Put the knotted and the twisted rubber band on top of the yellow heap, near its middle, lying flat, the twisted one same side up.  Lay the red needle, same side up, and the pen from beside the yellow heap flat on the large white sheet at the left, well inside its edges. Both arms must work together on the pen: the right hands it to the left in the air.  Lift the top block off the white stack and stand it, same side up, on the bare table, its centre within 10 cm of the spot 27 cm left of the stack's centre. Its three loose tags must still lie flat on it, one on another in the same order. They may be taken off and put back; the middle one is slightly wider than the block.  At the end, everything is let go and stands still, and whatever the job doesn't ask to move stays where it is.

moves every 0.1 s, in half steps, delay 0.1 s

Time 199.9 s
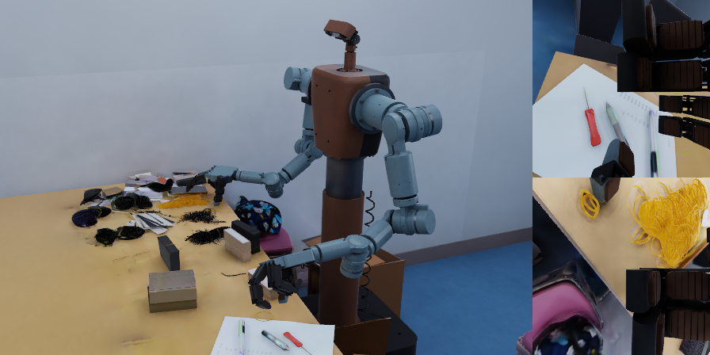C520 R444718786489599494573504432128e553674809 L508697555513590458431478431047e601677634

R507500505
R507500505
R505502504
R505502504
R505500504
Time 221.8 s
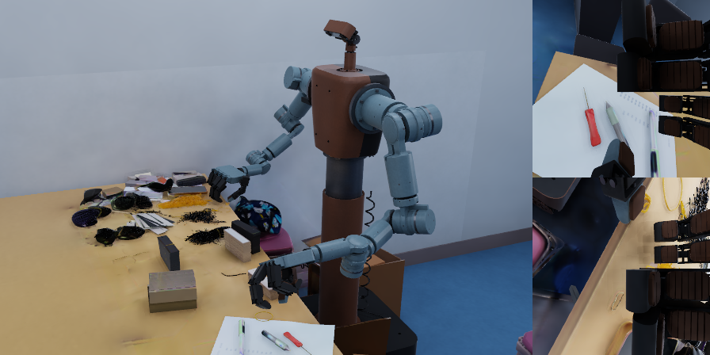C520 R458721783483598489590520538030e535666869 L508697555513590458431478431047e601677634

R492500505505498493500
R492500504505496493500
R495498502502496494500
R494500504
R495500502503498497500
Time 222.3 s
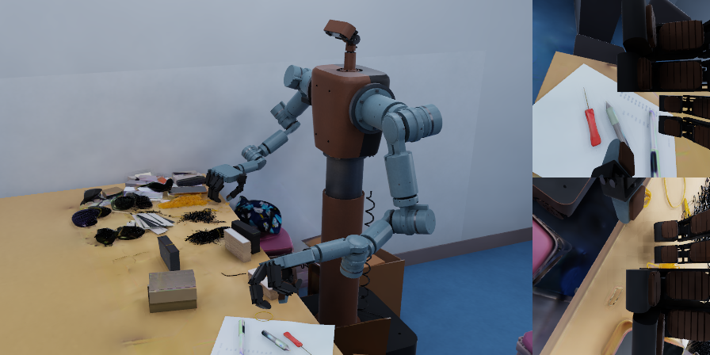C520 R456721784490599491590513541030e531664872 L508697555513590458431478431047e601677634

R496500499
R494498498
R496500499
R496500499
R496500499
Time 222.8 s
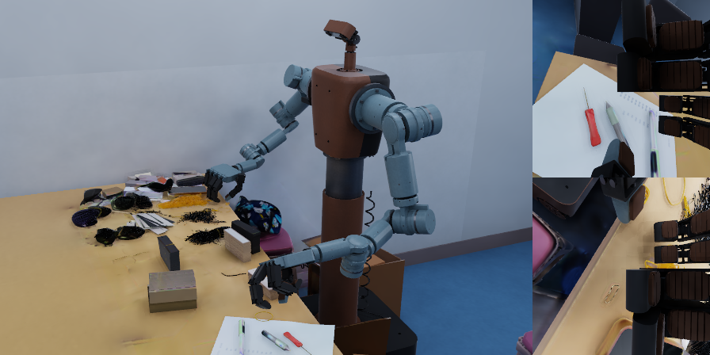C520 R455720784491599492590511542030e529663872 L508697555513590458431478431047e601677634

R499500497
R501500496
R501502496
R502502494
hold
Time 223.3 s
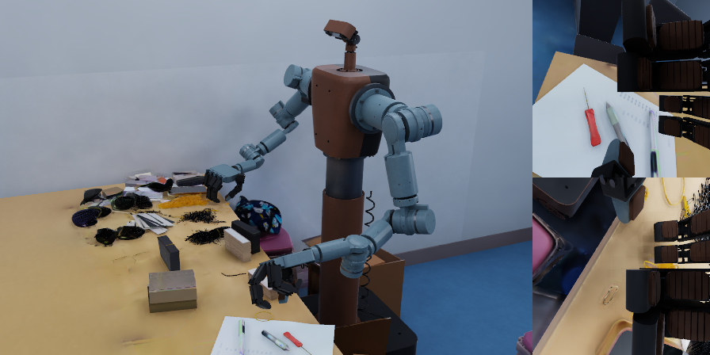C520 R455721783492599492590511542030e529663872 L508697555513590458431478431047e601677634

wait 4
R502500501
hold
R503500503
R506500502
R504500501
R502502501
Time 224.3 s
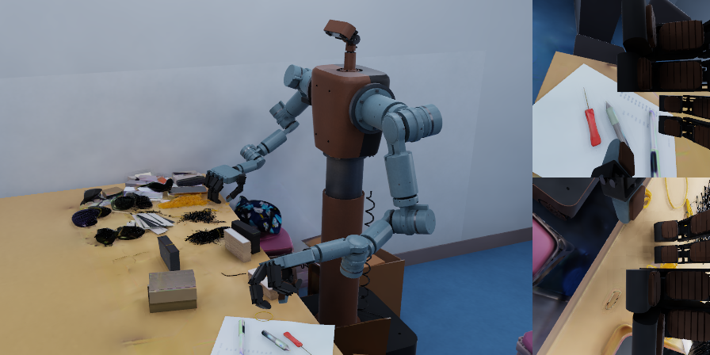C520 R457722783492599492590510543030e530664872 L508697555513590458431478431047e601677634

R503504499
R503502499
R503502499
R501504498
R501504498
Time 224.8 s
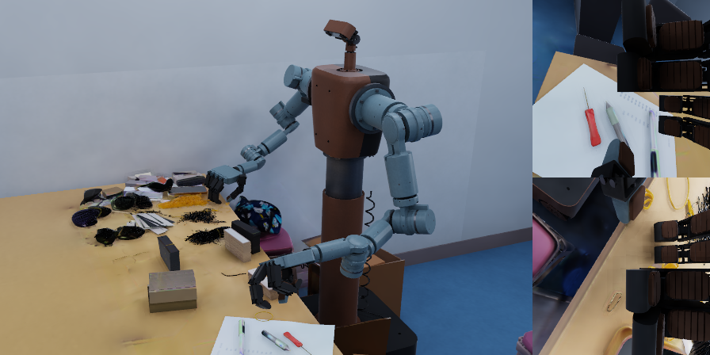C520 R457722783492599492590511542030e530664872 L508697555513590458431478431047e601677634

R500500500
R500500500
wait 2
R502500494
R505498487
R505498485
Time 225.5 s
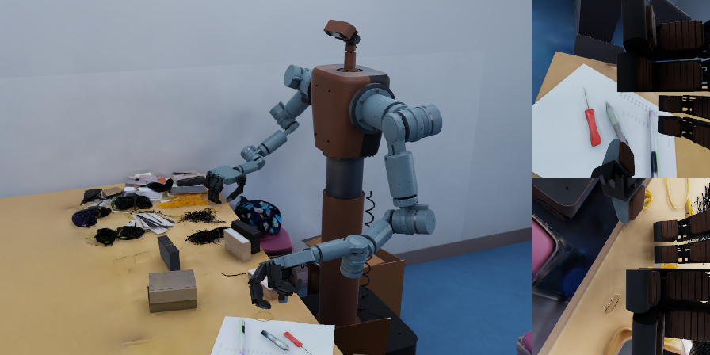C520 R457722782492599492590511542030e530664871 L508697555513590458431478431047e601677634

R505500485
R505500485
R505500485
R507500486
R507500486
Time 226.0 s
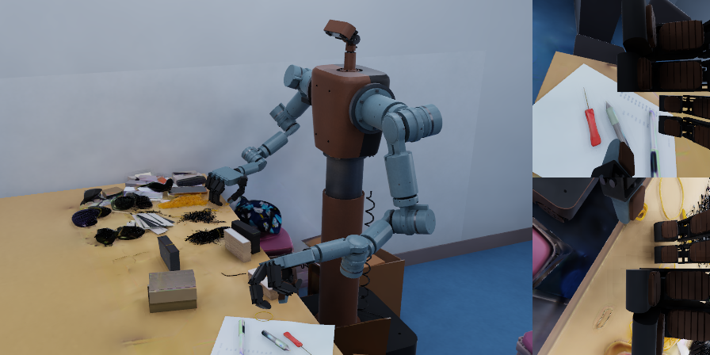C520 R458722778492599492590511542030e531666869 L508697555513590458431478431047e601677634

R503500491
R503500491
R502500490
R502500490
R501500492
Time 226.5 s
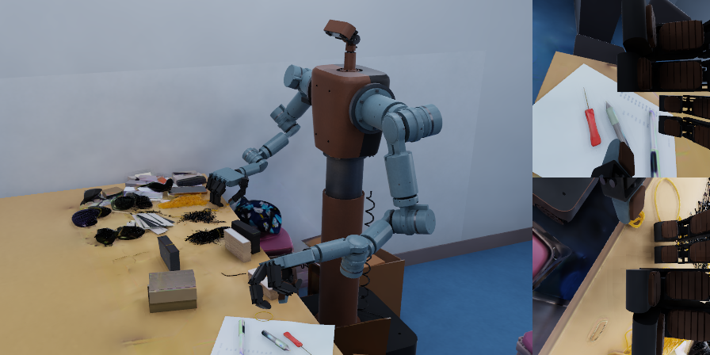C520 R459722775492599492590511542030e531667868 L508697555513590458431478431047e601677634

R499502491
R497502490
R498500493
R498500495
R496500494
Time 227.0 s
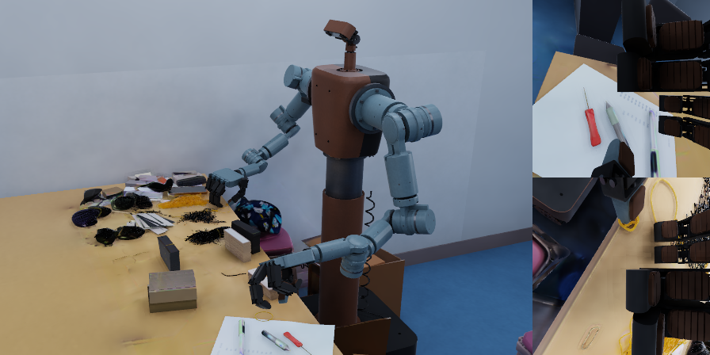C520 R459722773492599492590511542030e531667866 L508697555513590458431478431047e601677634

R495500496
R497500497
R497500497
R497500497
hold
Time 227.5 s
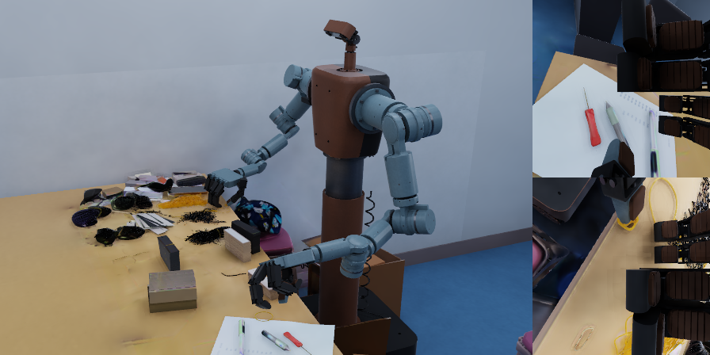C520 R458722772492599492590511542030e530668866 L508697555513590458431478431047e601677634

R498500499
R496500499
R495500496
R495500496
R496500499
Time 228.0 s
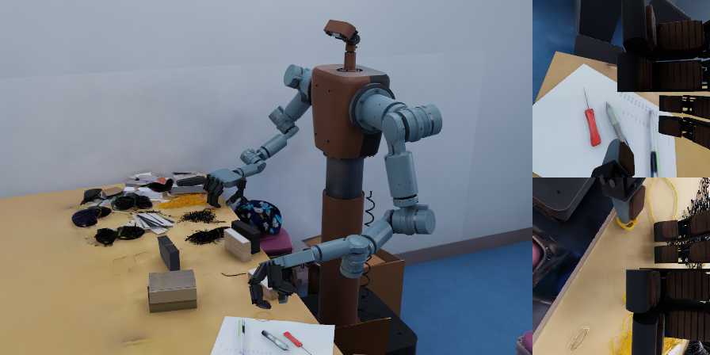C520 R457722772491599492590511542030e529668865 L508697555513590458431478431047e601677634

R496502499
R494500498
hold
hold
hold
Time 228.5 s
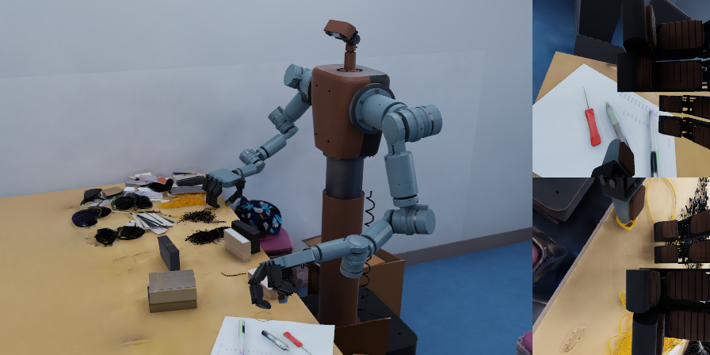C520 R456722771492599492590511542030e528668865 L508697555513590458431478431047e601677634

hold
R500494500496500501500
R500488500491500501500
R500492494489496502500
R502496488487492502500
R501496485487490502500
R498498487489492502500
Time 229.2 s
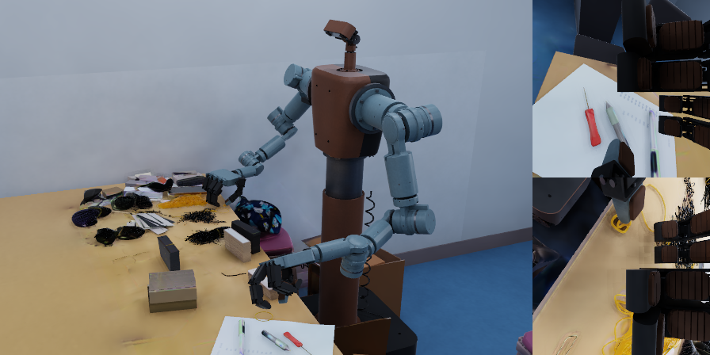C520 R456720769491598481588517545030e527669863 L508697555513590458431478431047e601677634

R498498489491494501500
R500498494494496500500
R500500494494496500500
R499500491492494499500
R499498491493494502500
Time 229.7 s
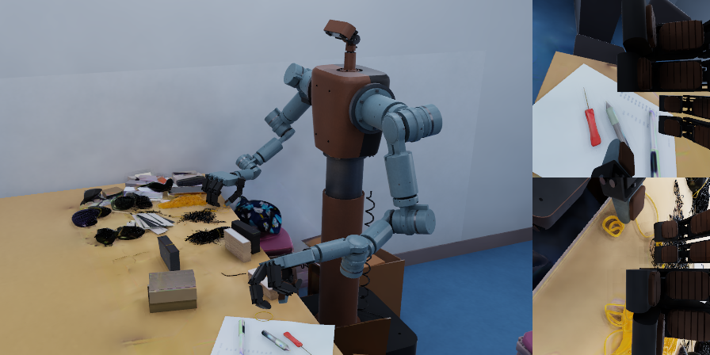C520 R456719767492596473585520548030e524670860 L508697555513590458431478431047e601677634

R499498491495496502500
R499500491494496500500
R500500494494496500500
R499498496496496501500
R499500496
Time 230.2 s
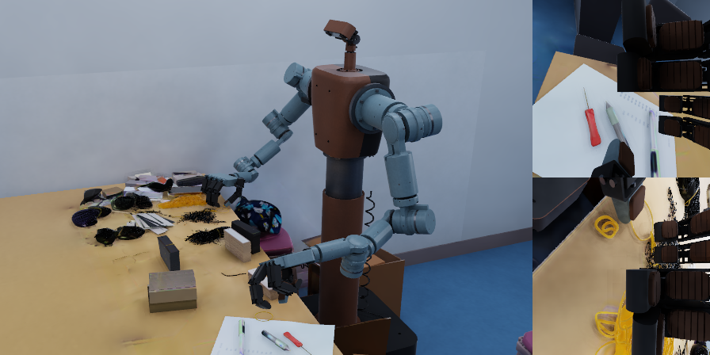C520 R456719765493594467583524550030e522671856 L508697555513590458431478431047e601677634

R498500495496498501500
R500498494494496500500
R499500496
R499500496498498499500
R499500496
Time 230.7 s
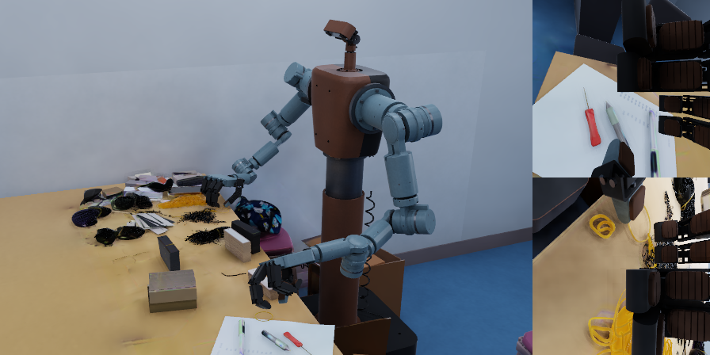C520 R456719764494593464582525551030e520671854 L508697555513590458431478431047e601677634

R499502496500498500500
R501504496
R501504498499498502500
R501504498
hold
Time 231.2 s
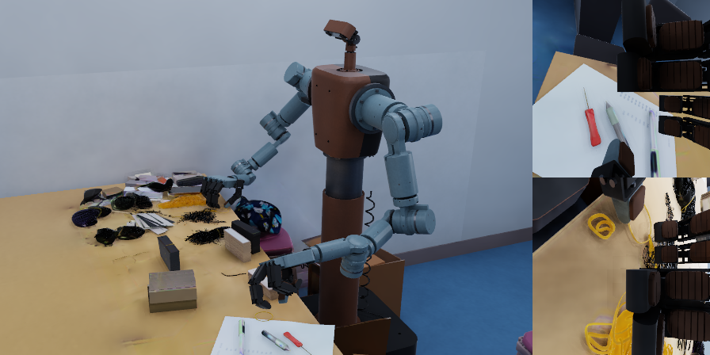C520 R456720763494593464581526553030e519671852 L508697555513590458431478431047e601677634

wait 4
R501500498
R500502500
R500504500
R500506500
R500506500
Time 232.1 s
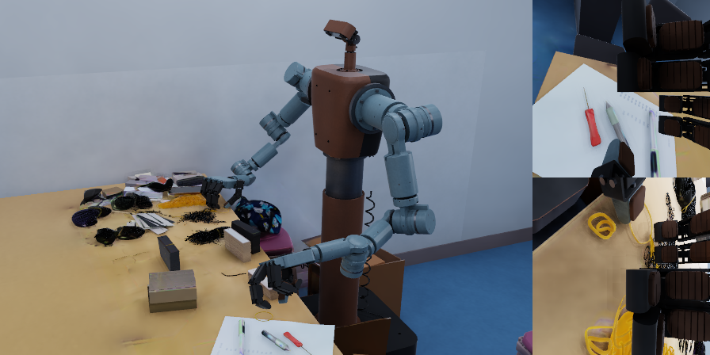C520 R456720763494593463581526553029e519671852 L508697555513590458431478431047e601677634

R500500500
R500500500
hold
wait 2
R496500505
R492500510
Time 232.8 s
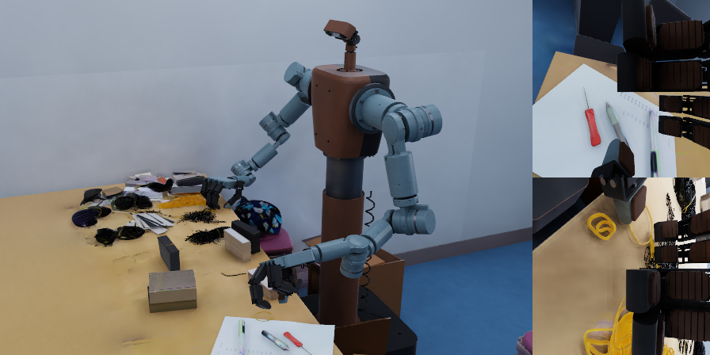C520 R456721763495593463581526553029e519672851 L508697555513590458431478431047e601677634

R495502509
R495500507
R495500509
R495500509
R493500508
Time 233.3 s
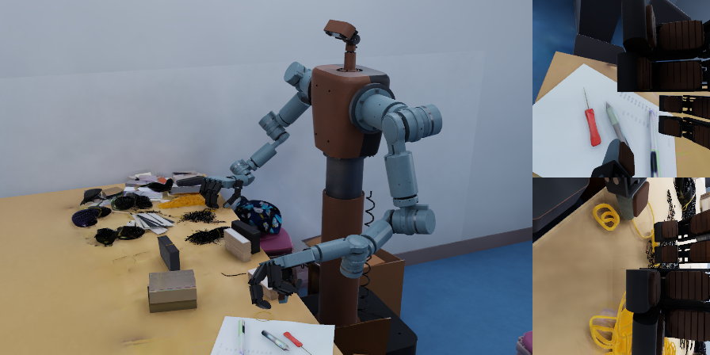C520 R455721765495593463581526553030e518671851 L508697555513590458431478431047e601677634

R494502506
R494502506
R496500505
R496500505
R496500505
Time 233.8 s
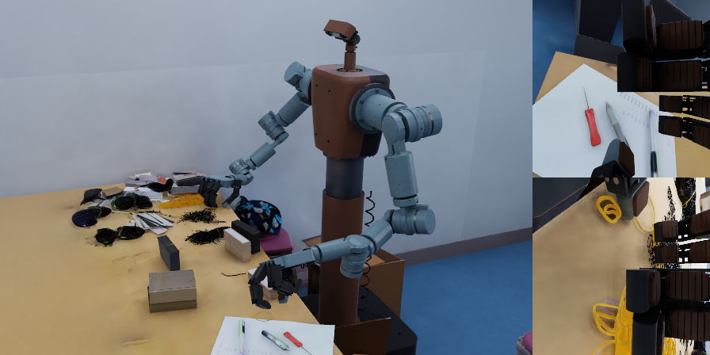C520 R454721767495593463581526553030e517671851 L508697555513590458431478431047e601677634

R494500504
R496500505
R496502505
R497502503
hold
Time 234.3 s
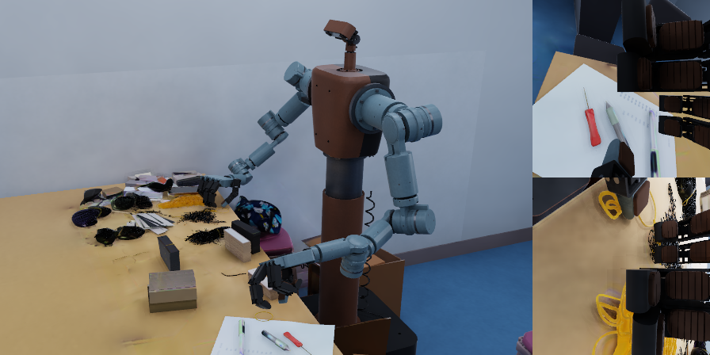C520 R452721768495593463581526553030e517671851 L508697555513590458431478431047e601677634

R499500502
R499500504
R496500505
R496500505
R499500504
R499500504
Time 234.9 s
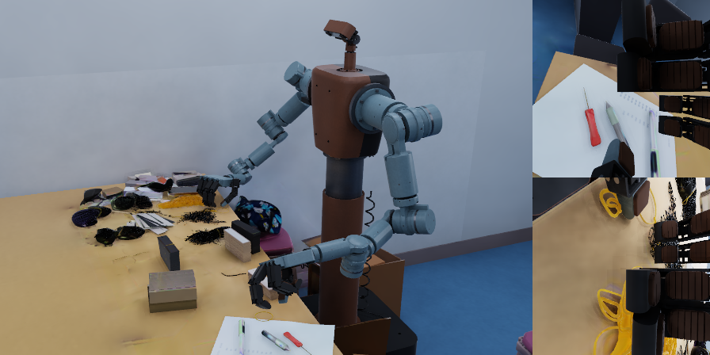C520 R452721769495593463581526553030e516670851 L508697555513590458431478431047e601677634

R497500503
R499500504
hold
hold
hold
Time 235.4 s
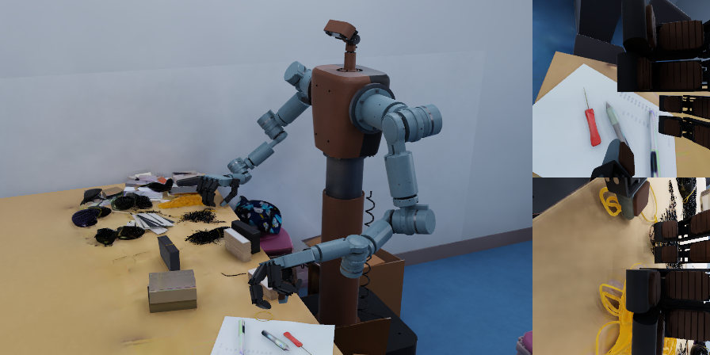C520 R451721769494593463581526553030e516670852 L508697555513590458431478431047e601677634

hold
R501500496
R503500491
R503494491
R502488494
R507492505506488500500
R513496511511476500500
R505496508508484501500
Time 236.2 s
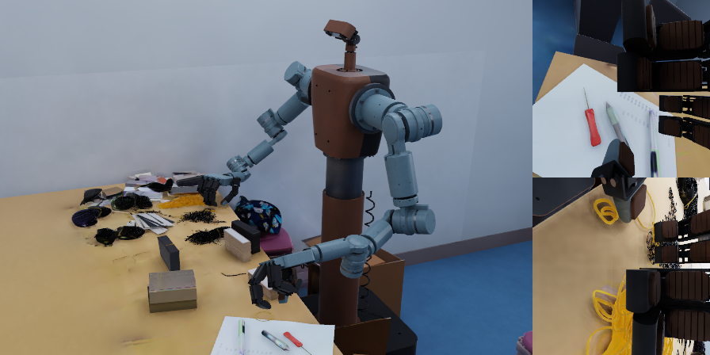C520 R453720769497594466577524559030e515669854 L508697555513590458431478431047e601677634

R504498508508486501500
R507498509511482500500
R505498508510484502500
R504498508508484501500e488494498
R505500508509484499500e492498493
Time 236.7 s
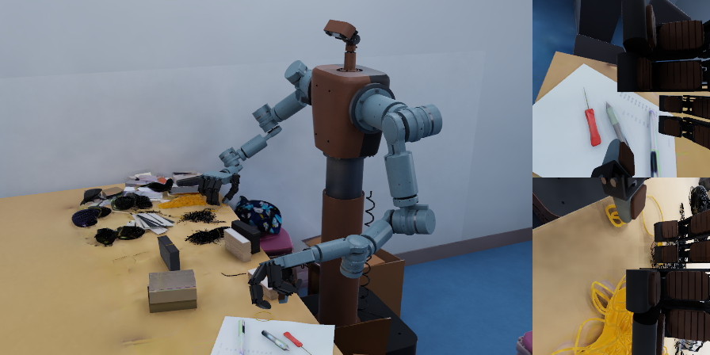C520 R456719771502597474567518572030e509665857 L508697555513590458431478431047e601677634

R504498508506486500500
R502500505504490501500
R501500504506490500500
R503500503506490500500
R502502505504492501500
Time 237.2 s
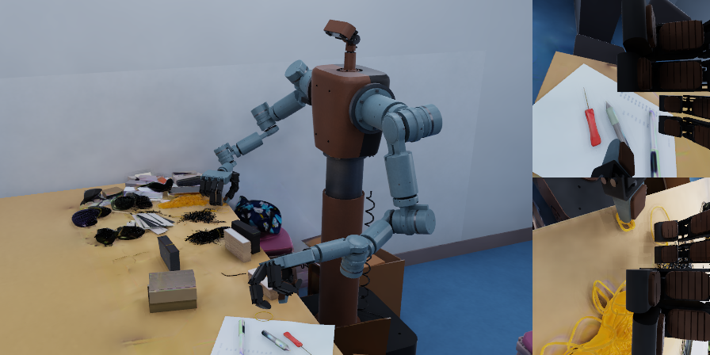C520 R457719772505598481557513581030e506663856 L508697555513590458431478431047e601677634

R505502504504490499500
R503502503504492499500
R503500503504494501500e500504489
R503500503502494501500e502506490
R502500501501496498500
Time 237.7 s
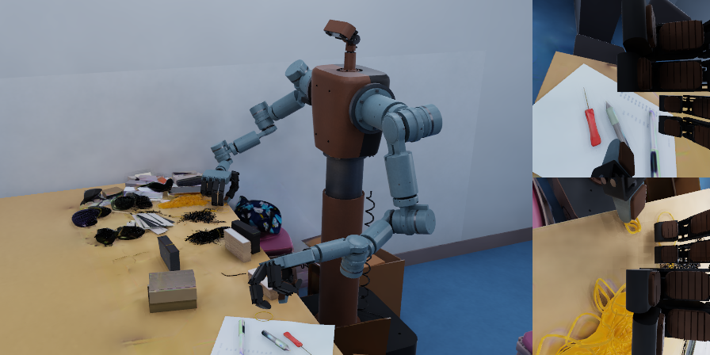C520 R458720774506599485551510585030e504662855 L508697555513590458431478431047e601677634

R502502501503494499500
R503502503504492501500
R501500503504494499500
R501500503504494499500
R503500503502494501500
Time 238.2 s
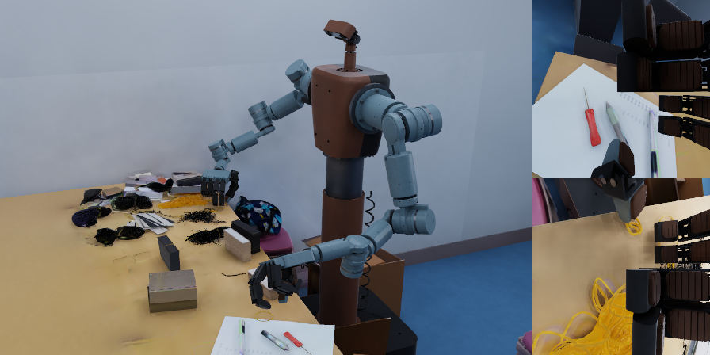C520 R459720774508599489546506589030e501662853 L508697555513590458431478431047e601677634

R504502501502494501500
R504502501504494499500
R502500501503494499500
Re500504487
Re505506493
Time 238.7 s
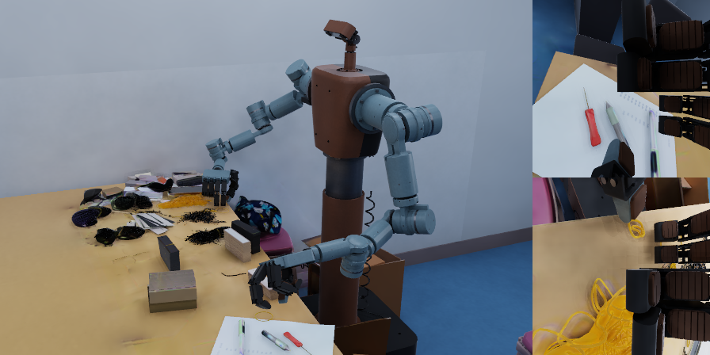C520 R460721775508599492541504591030e500661852 L508697555513590458431478431047e601677634

hold
hold
hold
hold
hold
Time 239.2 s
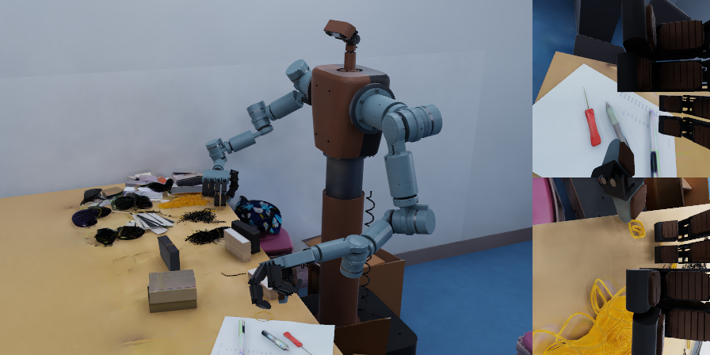C520 R460721775509599492541504591030e500661851 L508697555513590458431478431047e601677634

hold
hold
hold
R499502502
R501504503
hold
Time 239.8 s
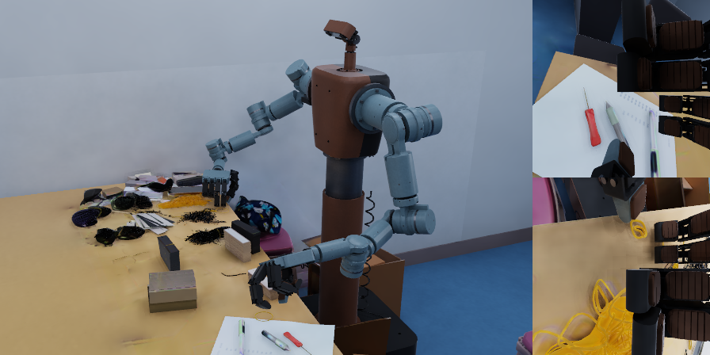C520 R460721775509599492541504591030e500661851 L508697555513590458431478431047e601677634

R499502502
R499504502
hold
R500502500
R500500500
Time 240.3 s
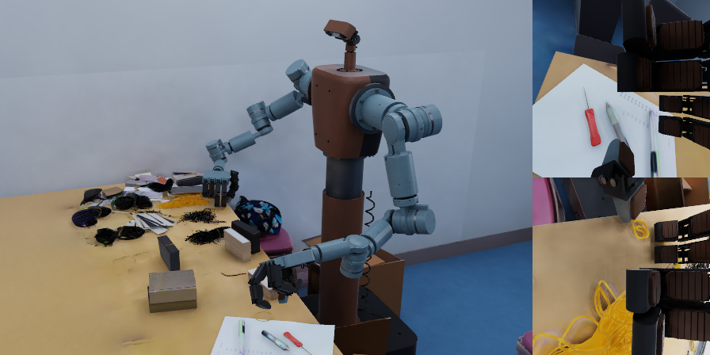C520 R460722775509599491541504591030e500662850 L508697555513590458431478431047e601677634

hold
hold
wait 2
R499502502504500508500
R499504504506500513500
R496504511504500508500
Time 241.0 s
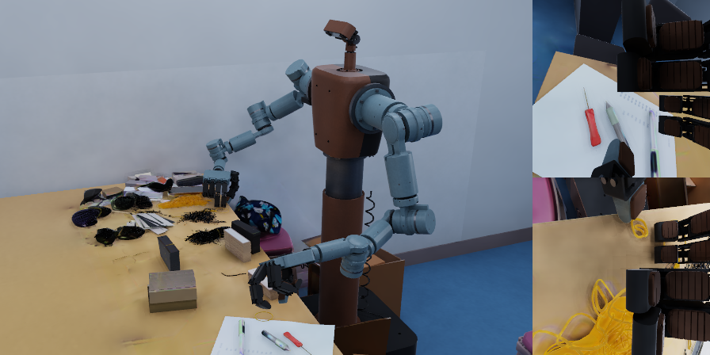C520 R460722775504600493541504591030e500661852 L508697555513590458431478431047e601677634

R493500512
R491500512
R491500512
R495500509
R495500507
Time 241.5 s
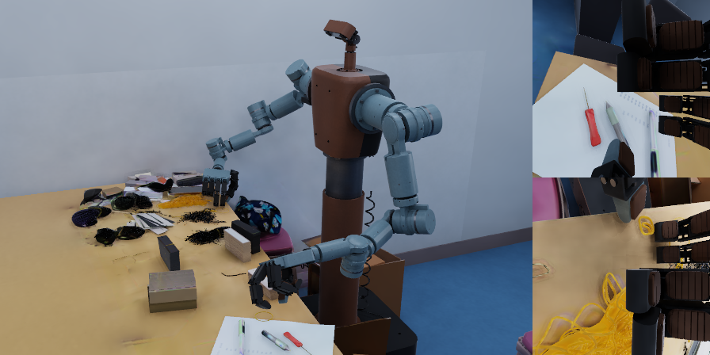C520 R458722778503600493541505591032e500661853 L508697555513590458431478431047e601677634

R493500508
R495500507
R498500506500514500500
R500500506500528500500
R507500509500528500500
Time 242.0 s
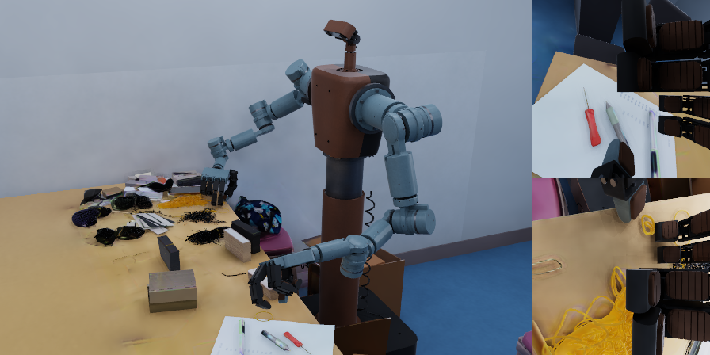C520 R457721779503600493551505586033e505661857 L508697555513590458431478431047e601677634

R506504513501530498500
R506500506500526500500
R507502509500524500500
R507500505500518500500
R507500505500516500500
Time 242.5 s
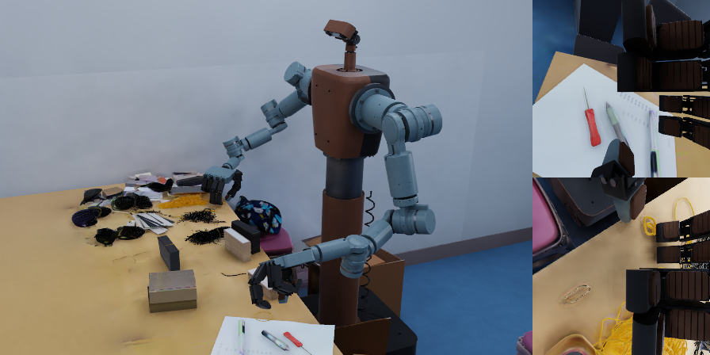C520 R458721781501600492569505572033e518663868 L508697555513590458431478431047e601677634

R505500504500516500500
R507502505501516498500
R505500504500512500500
R505500504500512500500
R506502502500516500500
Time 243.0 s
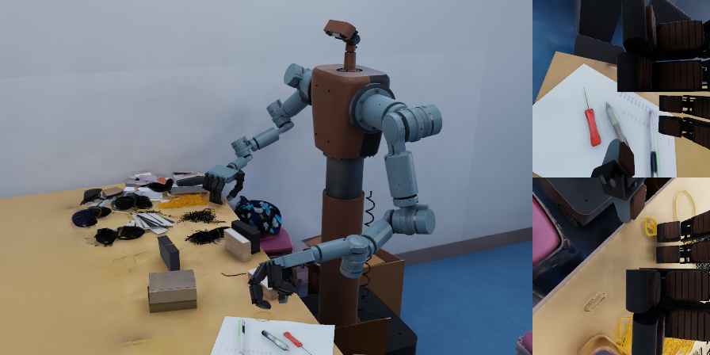C520 R458721782500600493579505561033e525663871 L508697555513590458431478431047e601677634

R506502502500516500500
R506502502501514498500
R506500502501514498500
R508500503500514500500
R506500500498514499500
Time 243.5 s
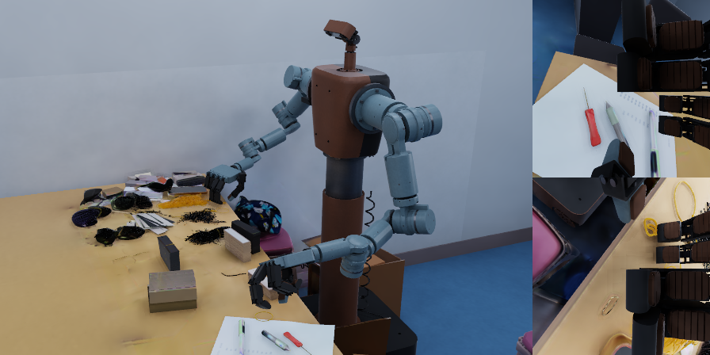C520 R459721783499600493586505551034e532664871 L508697555513590458431478431047e601677634

R508502503498516499500
R504500501500508500500
R504502499
hold
hold
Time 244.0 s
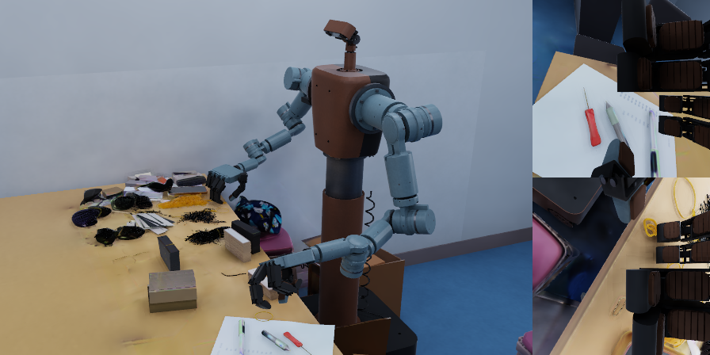C520 R459721783498600493590505543033e537666869 L508697555513590458431478431047e601677634

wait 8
R500502500494500506500
R502504501488502510500
R504504501488504509500
R504506501486502510500
R503504497483502513500
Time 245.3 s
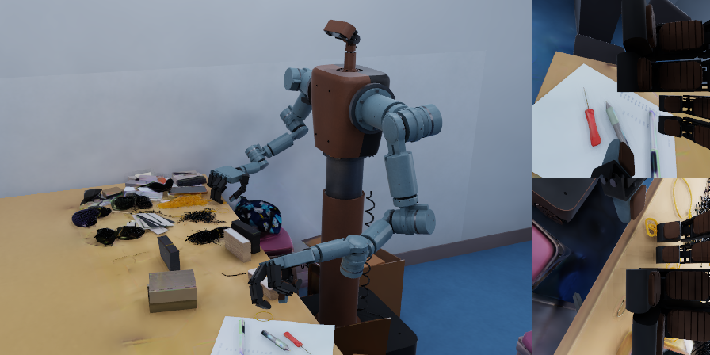C520 R460722784490598485590515542033e540668866 L508697555513590458431478431047e601677634

R502506501491502507500
R502504501490502509500
R502502501484502515500
R503504497482502515500
R503508499484502515500
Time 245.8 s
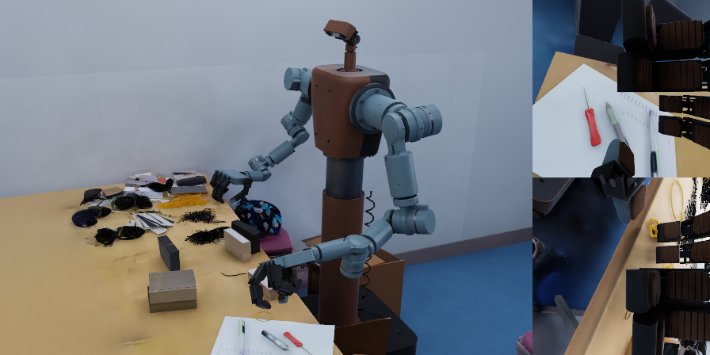C520 R460723784478594473587531537033e540672857 L508697555513590458431478431047e601677634

R503506499484502515496
R501504498484502515500
R498504499491502507500
R496502499
hold
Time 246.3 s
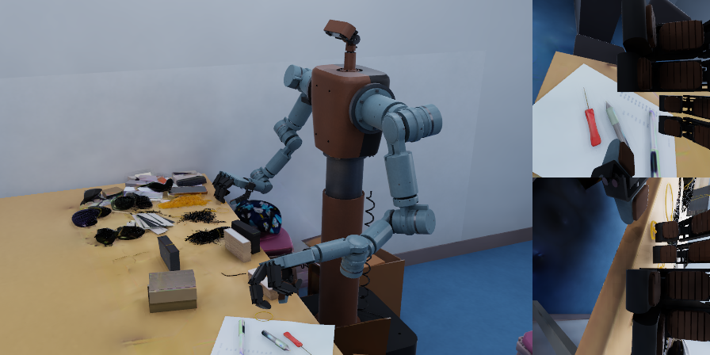C520 R461723784467587462583545532027e532675845 L508697555513590458431478431047e601677634

hold
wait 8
R497498497
R495494496
R497490497
R498486499
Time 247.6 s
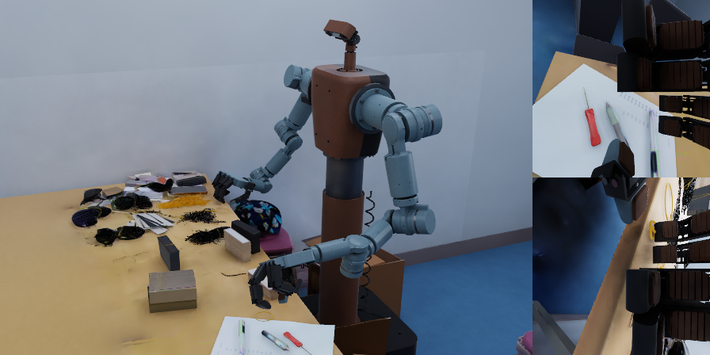C520 R460723783468587463583545532027e532675846 L508697555513590458431478431047e601677634

R497492501502500501511
R497500503505500504511
R496500501505500504505
R496500499502500501509
R498504499502500501508
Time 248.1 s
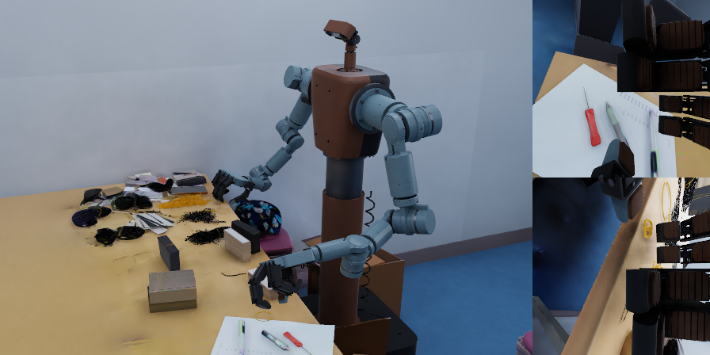C520 R460722783466587465583545533039e534675848 L508697555513590458431478431047e601677634

R497504501
R496502501
R496504499
R498504499
R498502499
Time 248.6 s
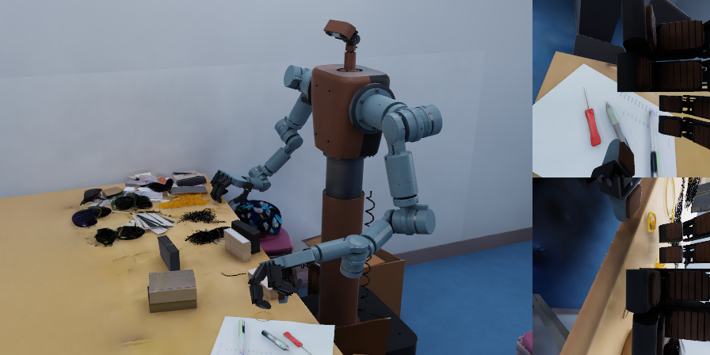C520 R458723784465588466583545533042e532675847 L508697555513590458431478431047e601677634

hold
hold
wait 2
R498500499
R496500499
hold
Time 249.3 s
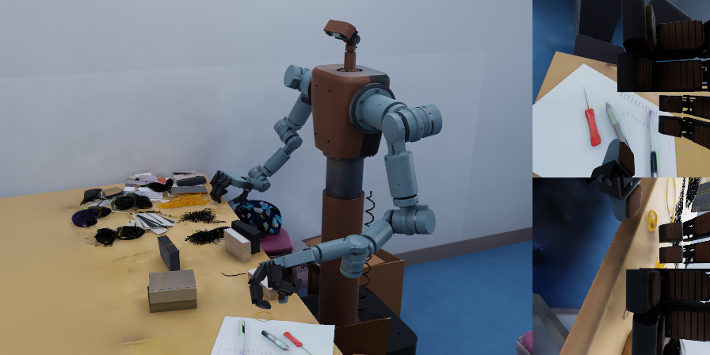C520 R458723784465588466583545533042e532675846 L508697555513590458431478431047e601677634

R496500499
R494500498
R494500498
R496500499
hold
